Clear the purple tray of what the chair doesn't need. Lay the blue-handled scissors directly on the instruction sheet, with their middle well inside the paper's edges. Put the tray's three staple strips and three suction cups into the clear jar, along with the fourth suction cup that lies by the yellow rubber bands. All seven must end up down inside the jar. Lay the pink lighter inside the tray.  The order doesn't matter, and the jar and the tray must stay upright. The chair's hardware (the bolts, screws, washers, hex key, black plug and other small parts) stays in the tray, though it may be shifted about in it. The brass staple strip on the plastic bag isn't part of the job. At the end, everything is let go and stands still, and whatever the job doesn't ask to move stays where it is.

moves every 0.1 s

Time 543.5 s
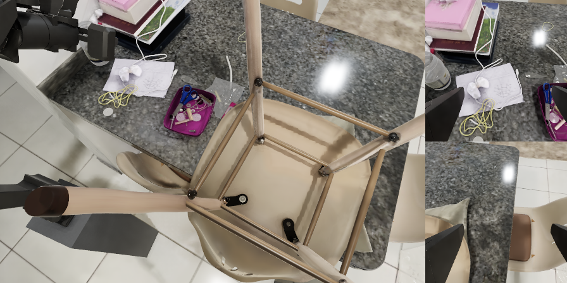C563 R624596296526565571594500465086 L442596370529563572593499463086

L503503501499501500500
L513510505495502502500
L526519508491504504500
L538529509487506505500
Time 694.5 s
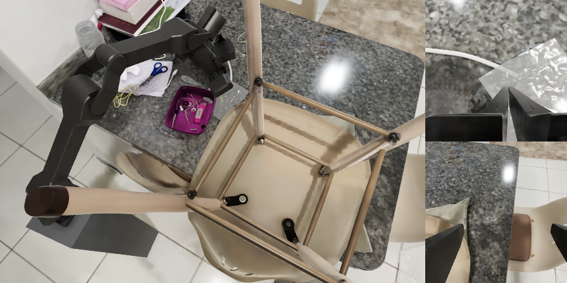C563 R624596296526565571594500465086 L515652388546586522534506406001

L502504502500500500505
L502504502500500500505
L502503503500500500505
L502503503500500500505
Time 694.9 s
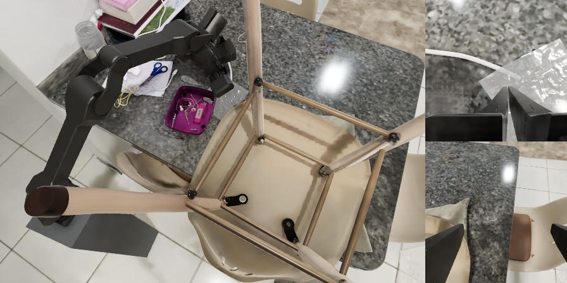C563 R624596296526565571594500465086 L516654389546586522534506406001

L502503503501500500505
L502503502500500500505
L502503502500500500505
L502503503500500500505
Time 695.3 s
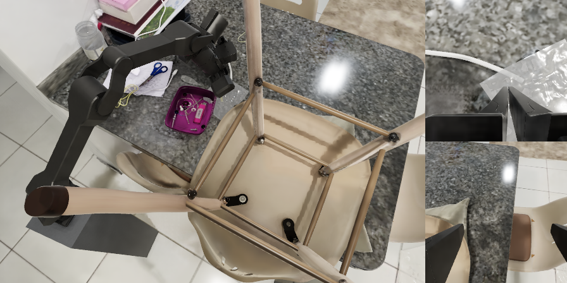C563 R624596296526565571594500465086 L516655390546586522534506406001

L502503502500500500505
L502503503500500500505
L501502502500500500505
L500501501500500500505
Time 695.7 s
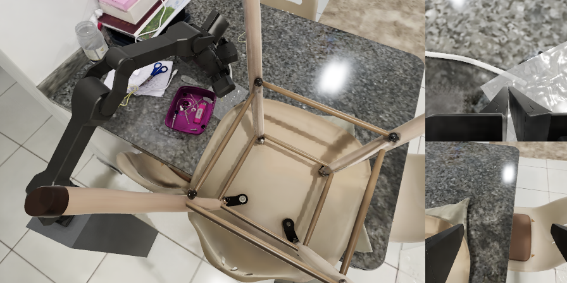C563 R624596296526565571594500465086 L517656391546586522534506406001

L501499500500500500505
L500501499500500500505
L500500500500500500505
L500500500500500500505
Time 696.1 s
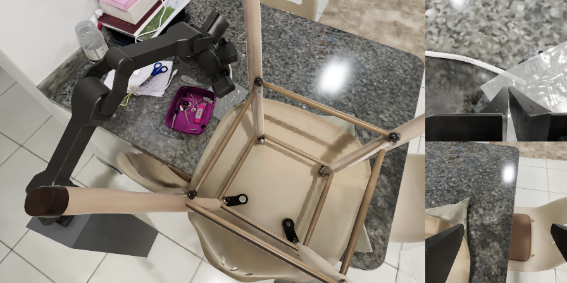C563 R624596296526565571594500465086 L517657391546586522534506406001

L500499500500500500505
L499500500500500500505
L500499500500500500505
L501499500500500499505
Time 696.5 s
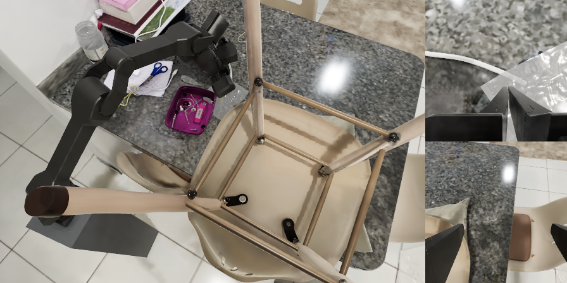C563 R624596296526565571594500465086 L517656391546586522534506406001

L500500500500500500505
L500501500500500500505
L500500500500500500505
L499501500500500500505
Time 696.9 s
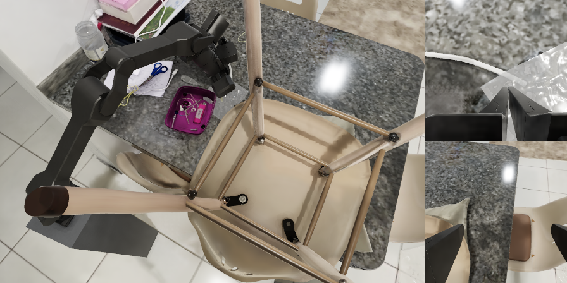C563 R624596296526565571594500465086 L517656391546586522534506406001

L500500500500500500505
L500500500500500500505
L501499500500500500505
L500501500500500500505
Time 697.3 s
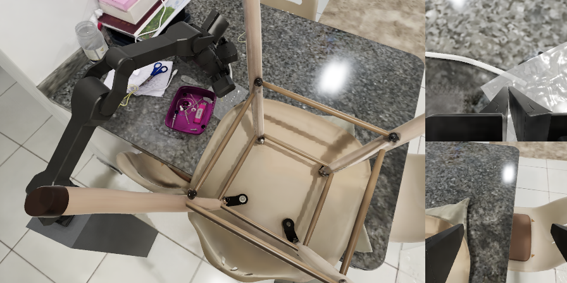C563 R624596296526565571594500465086 L517656391546586522534506406001

L500500500500500500505
L499500500500500500505
L501499500500500500505
L500500500500500500505
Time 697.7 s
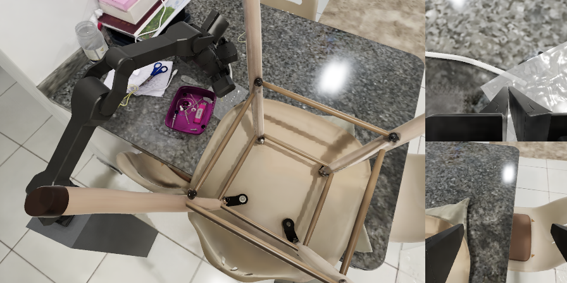C563 R624596296526565571594500465086 L517656391546586522534506406001

L500499501500500500505
L500501499500500500505
L501499500501500500505
L500500500500500500505
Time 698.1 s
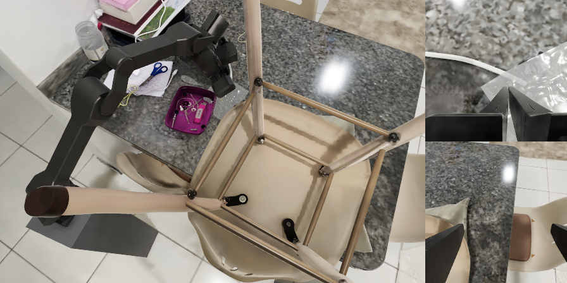C563 R624596296526565571594500465086 L517656391546586522534506406001

L499500501500500500505
L500501500500500500505
L500501499500500500505
L500500500500500500505
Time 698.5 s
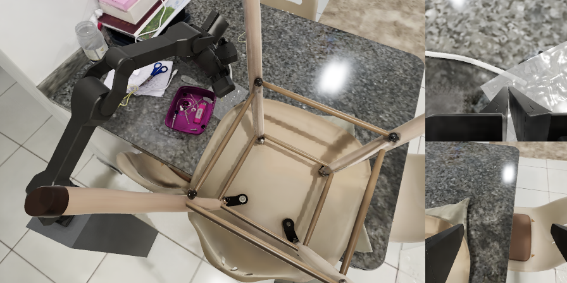C563 R624596296526565571594500465086 L517657391546586522534506406001

L500500500500500500505
L500499500500500500505
L500500500500500500505
L500500500500500500505
L500500500500500500505
L500501501500500500505
L500503501500500500505
L500505501500500500505
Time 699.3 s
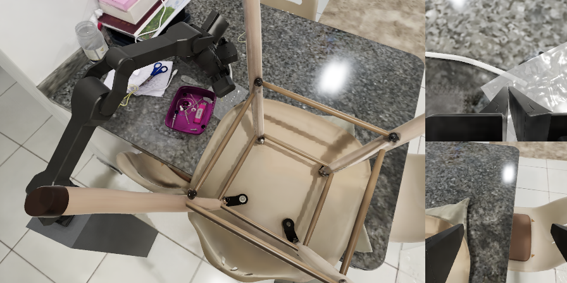C563 R624596296526565571594500465086 L517657391546586522534506406001

L500506500500500500505
L500505500500500500505
L500504501500500500505
L500504501500500500505
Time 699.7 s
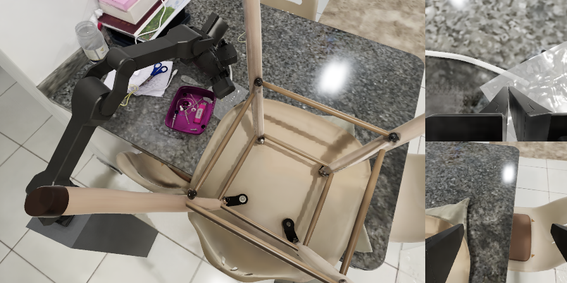C563 R624596296526565571594500465086 L517659391546586522534506406001

L500505500500500500505
L500505499500500500505
L499505500500500500505
L500503501500500500505
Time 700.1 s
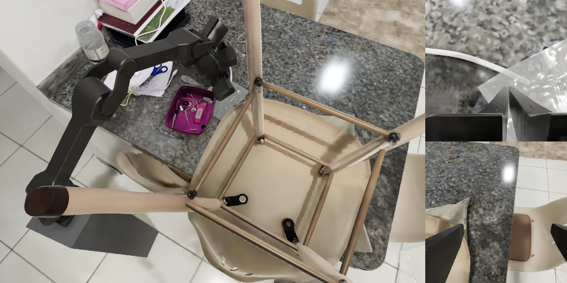C563 R624596296526565571594500465086 L517660391546586523534506406001

L500503500500500500505
L501504500500500500505
L500504500500500500505
L500502501500500500505
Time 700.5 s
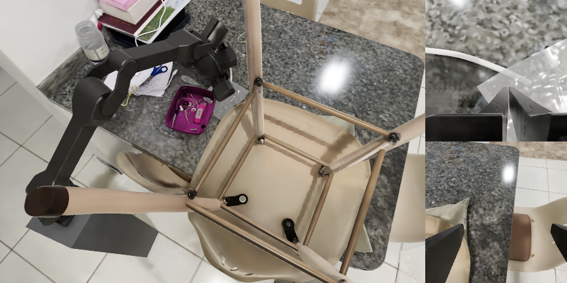C563 R624596296526565571594500465086 L517661391546586523534506406001

L499502500499500500505
L500500500500500500505
L500500500500500500505
L499501500500500500505
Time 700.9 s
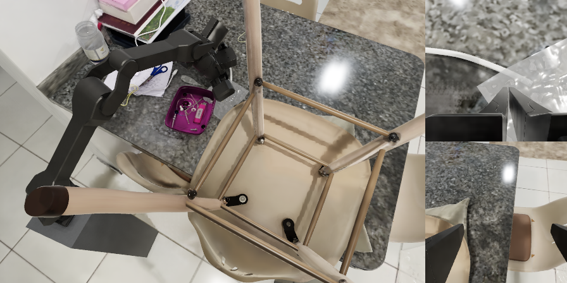C563 R624596296526565571594500465086 L517661391546586523534506406001

L500501500500500500505
L500501499500500500505
L500499500500500500505
L500501500500500501505
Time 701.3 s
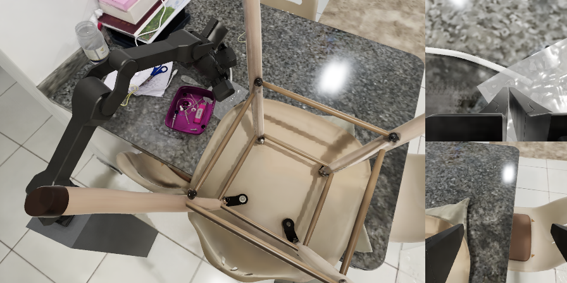C563 R624596296526565571594500465086 L517661391546586523534506406001

L500500500500500500505
L500500500500500500505
L500500500500500500505
L500500500500500500505
